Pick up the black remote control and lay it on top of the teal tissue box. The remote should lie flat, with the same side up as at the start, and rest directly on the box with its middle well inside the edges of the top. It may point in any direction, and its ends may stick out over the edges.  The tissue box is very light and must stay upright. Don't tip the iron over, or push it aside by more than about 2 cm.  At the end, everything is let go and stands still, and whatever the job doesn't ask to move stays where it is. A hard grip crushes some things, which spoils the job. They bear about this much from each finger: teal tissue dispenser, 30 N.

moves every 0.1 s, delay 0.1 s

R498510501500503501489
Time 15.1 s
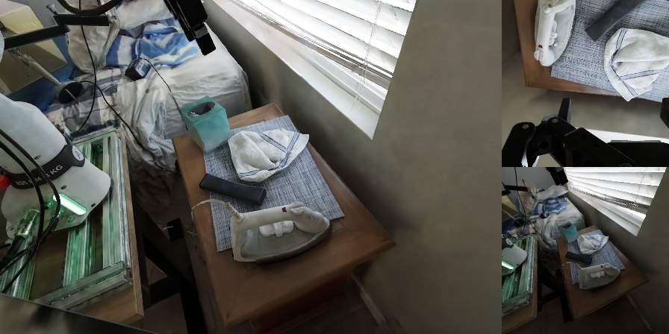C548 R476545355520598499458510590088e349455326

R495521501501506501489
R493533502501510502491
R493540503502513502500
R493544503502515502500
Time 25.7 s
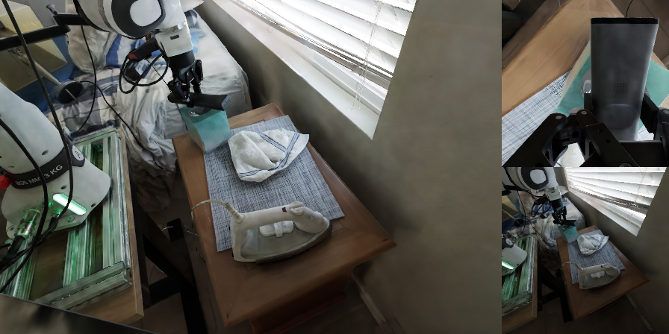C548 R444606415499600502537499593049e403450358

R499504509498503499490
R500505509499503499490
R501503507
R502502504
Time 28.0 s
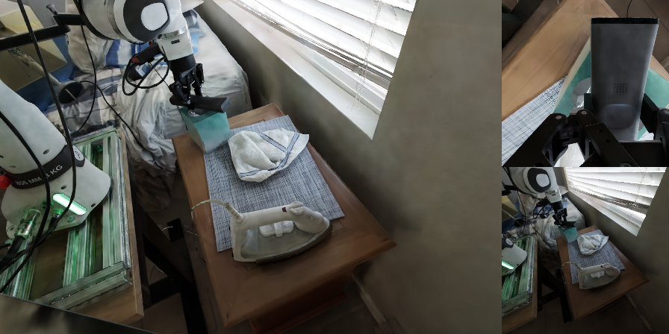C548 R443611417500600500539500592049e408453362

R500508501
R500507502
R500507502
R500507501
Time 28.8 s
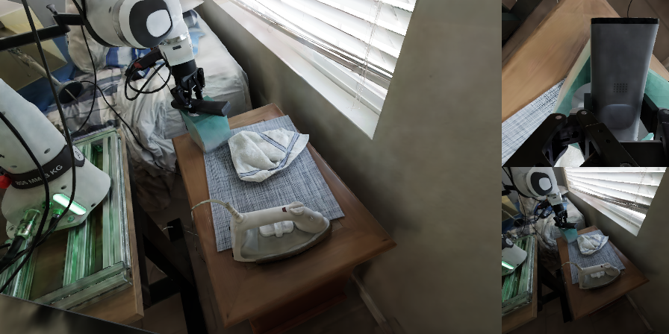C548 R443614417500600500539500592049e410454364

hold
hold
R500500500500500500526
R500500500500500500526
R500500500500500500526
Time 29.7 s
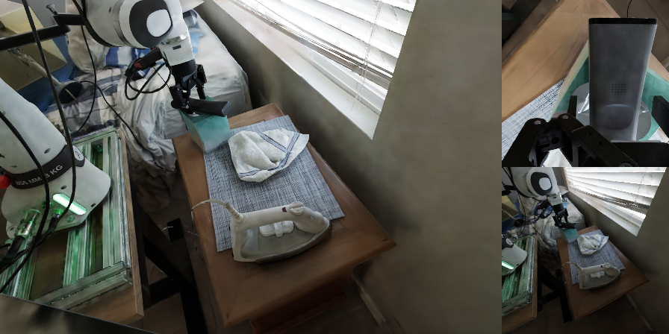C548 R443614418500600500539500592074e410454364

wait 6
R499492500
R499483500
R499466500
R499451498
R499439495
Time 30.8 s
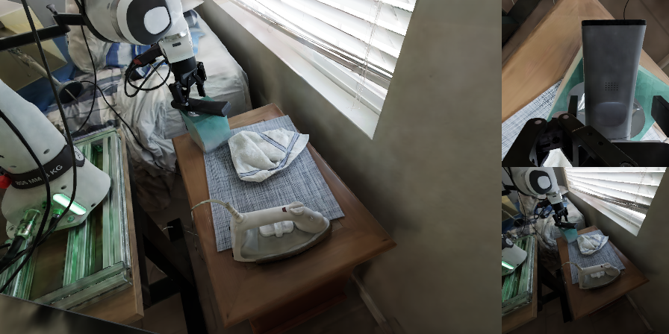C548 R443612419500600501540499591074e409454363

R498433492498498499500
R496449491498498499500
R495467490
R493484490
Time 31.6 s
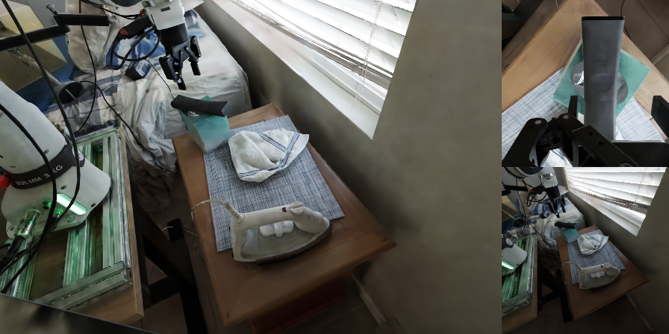C548 R444594418501600501540499592074e392447352

R497496498
R498496498
R499498499
hold
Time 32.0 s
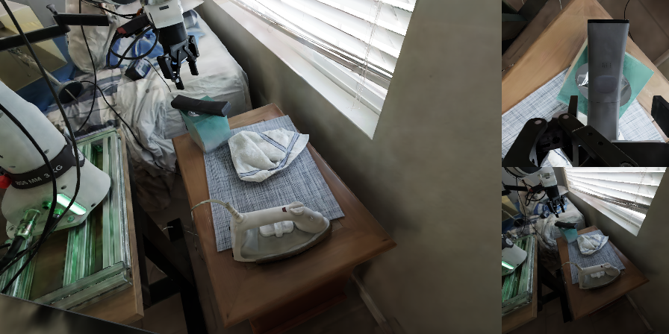C548 R443593417500600500539500592074e391447351

hold
hold
hold
hold
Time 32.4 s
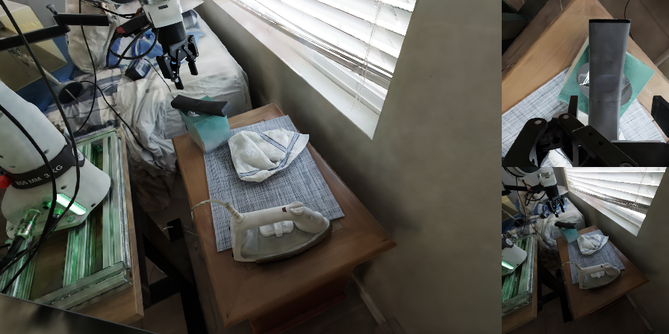C548 R443592417500600500539500592074e390447351

hold
hold
hold
hold
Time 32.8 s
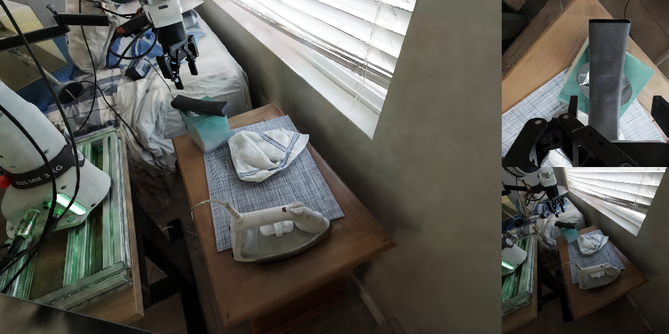C548 R443592417500600500539500592074e390447351

hold
hold
hold
hold
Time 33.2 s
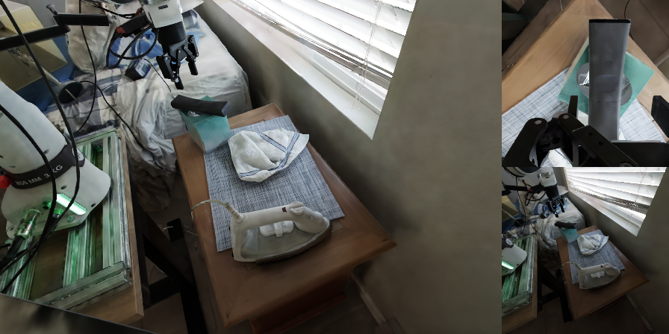C548 R443592417500600500539500592074e390447351

hold
hold
hold
hold
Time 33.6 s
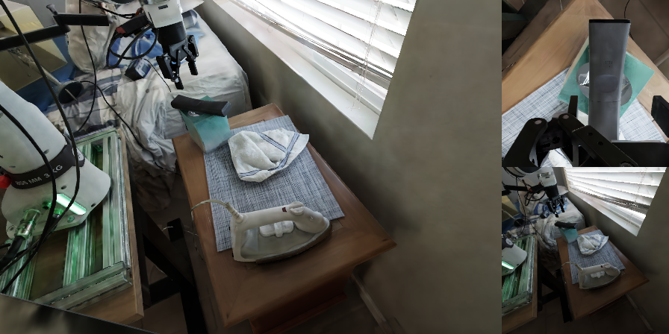C548 R443592417500600500539500592074e390447351

done
